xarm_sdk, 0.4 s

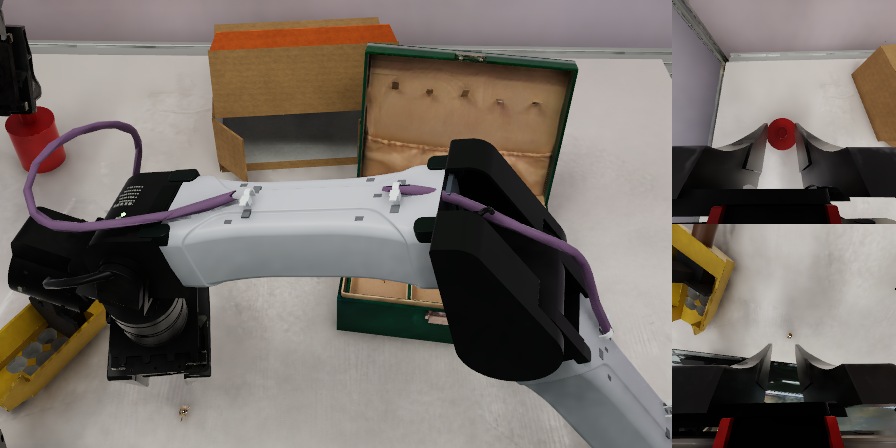R 135 158 68, 40 11 -91, 15 -99 -6, 37. L 510 396 120, 92 -2 -40, -3 -100 0, 39. Camera -246 -5 699, 67 0 -74, 1 -100 1
right.set_servo_cartesian([135.4, 158.4, 68.4, -176.3, -24.1, 6.9])
right.set_gripper_position(377)
left.set_servo_cartesian([509.7, 395.7, 120.4, -179.7, -66.6, -1.9])
left.set_gripper_position(406)

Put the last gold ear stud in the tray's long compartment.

right.set_servo_cartesian([126.0, 147.1, 46.2, -179.6, -22.3, 10.1])
right.set_gripper_position(388)
left.set_servo_cartesian([509.8, 395.8, 120.7, -179.6, -66.7, -1.9])
left.set_gripper_position(416)
